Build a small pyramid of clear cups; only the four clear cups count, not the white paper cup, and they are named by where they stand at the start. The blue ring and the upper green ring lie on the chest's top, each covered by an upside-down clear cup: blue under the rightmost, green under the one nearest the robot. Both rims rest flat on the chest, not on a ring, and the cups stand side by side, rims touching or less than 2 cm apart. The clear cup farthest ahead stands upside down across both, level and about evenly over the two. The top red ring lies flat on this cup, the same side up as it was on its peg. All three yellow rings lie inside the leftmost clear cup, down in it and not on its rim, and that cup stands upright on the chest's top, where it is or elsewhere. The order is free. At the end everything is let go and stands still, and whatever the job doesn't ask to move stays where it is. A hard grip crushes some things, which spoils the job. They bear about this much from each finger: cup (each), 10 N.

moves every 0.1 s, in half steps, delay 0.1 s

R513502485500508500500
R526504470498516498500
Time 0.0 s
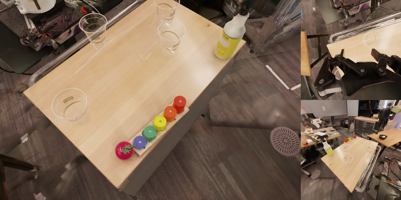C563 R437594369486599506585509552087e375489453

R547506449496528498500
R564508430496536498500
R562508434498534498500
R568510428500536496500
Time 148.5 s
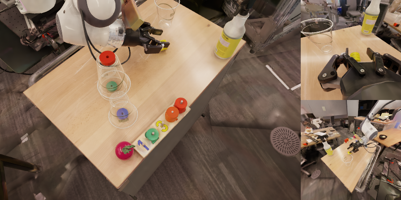C563 R516634381585543531537495407062e418509413

R492496502469458520500
R496502498467458520500
R500502496467458520500
R500502494467458518500
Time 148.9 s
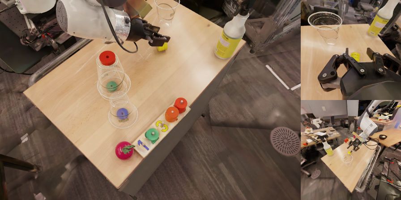C563 R515632383574555539555485418062e417506417

R500502494467456518500
R498502492465456518500
R497502490465458520500
R497502490467458520500
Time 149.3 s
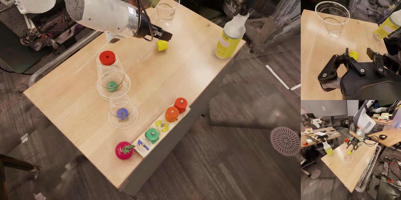C563 R515631383560568542572477434062e418505419

R496502492467458520500
R495504490467458520500
R493504490467458520500
R493504490465456520500
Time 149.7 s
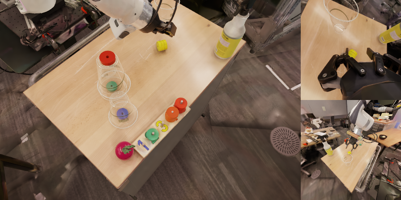C563 R515630383545580540585475455062e419505422

R493504488465456520500
R493504488465458522500
R491504487467458522500
R491504487467458522500
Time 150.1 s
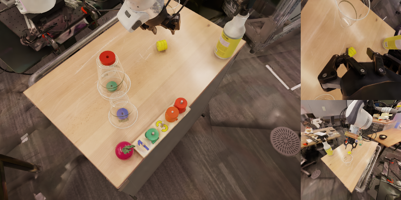C563 R515630383530590533595476478062e420504425

R489506485467458522500
R489506485465458522500
R489504483465458522500
R489504483465460522500
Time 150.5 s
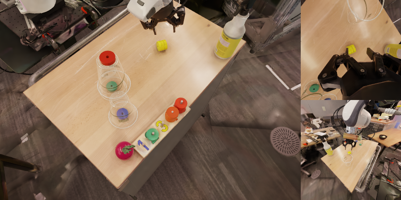C563 R514629383516596522599483501062e421504428

R489502483467460520500
R489504483471466520500
R487504481475470518500
R487504479481476515500
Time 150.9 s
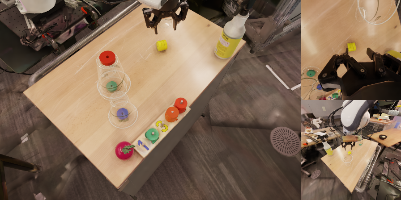C563 R515629383507599509597492521062e422504431

R487504479483480513500
R487504479489486511500
R487506479493492510500
R487506481495494508500
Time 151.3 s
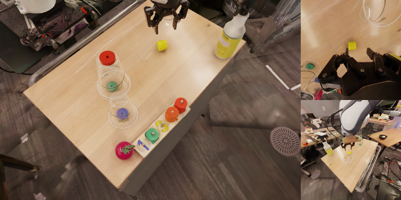C563 R515628383503600503596496529062e423504433

R487506481495496508500
R487506481495496508500
R489506485496496508500
R494506492498498506500
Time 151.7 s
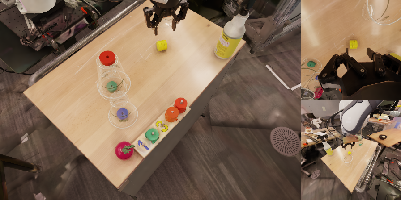C563 R514628381502600500595498531062e423504433

R496506498
R500506500
R502506500
R502506498
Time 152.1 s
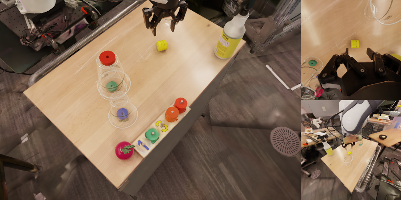C563 R513629381500600500595500531062e423504433

R502504498
hold
hold
hold
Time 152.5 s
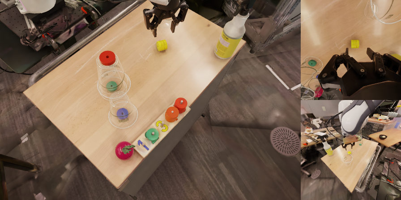C563 R513629380499600500595501531062e424504433

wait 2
R498510502
R498524502
R498536502502502500500
R498544502
R502536502
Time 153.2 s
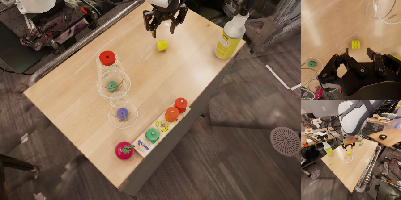C563 R512632381498600500595502531062e425505432

R508532500
R510526499500504494500
R512524499500504492500
R512522501500504492500
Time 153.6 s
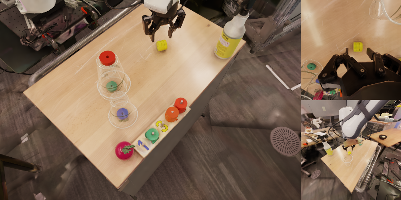C563 R511636380496600500595504531062e427507432

R512522503502502492500
R510524503502502492500
R510524505502502492500
R510522505502502492500
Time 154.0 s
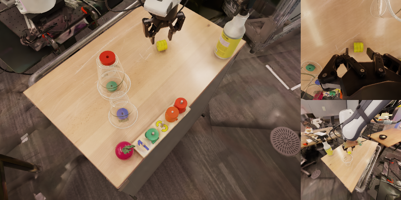C563 R511639380496600499595504530062e428508432

R510516505502504492500
R510510505504504492500
R510506505504502492500
R510504505504502492500
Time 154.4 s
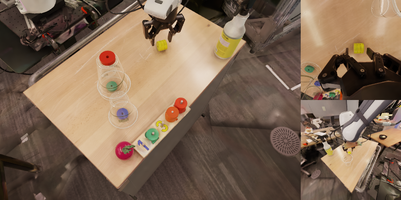C563 R511640380496600499595504530062e429509431

R510504505502502492500
R506506504502500494500
R500506502
R496504500
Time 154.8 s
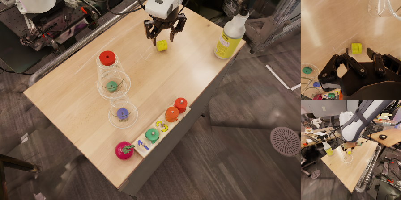C563 R513641381499600500596501529062e429509431

R494502500
R496500500
hold
R498496502
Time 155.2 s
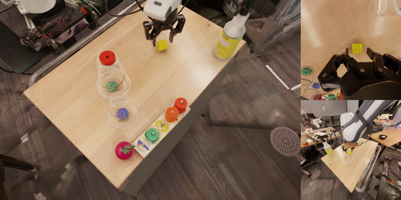C563 R513641380499600500596501529062e429509431

R500496502
R498496502
R498496502
R498496500
R498496500
R498496500
R498496500
R498496500
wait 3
